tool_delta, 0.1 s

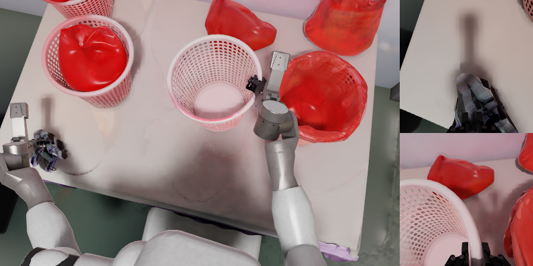R 182 1042 475, 1 67 74, 97 17 -17, 17. L -555 1211 322, -18 89 42, 98 14 14, 10. Camera 1355, 0 96 28, 100 0 0

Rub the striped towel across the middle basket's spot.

R500500500500500500483 L500500500500500500490
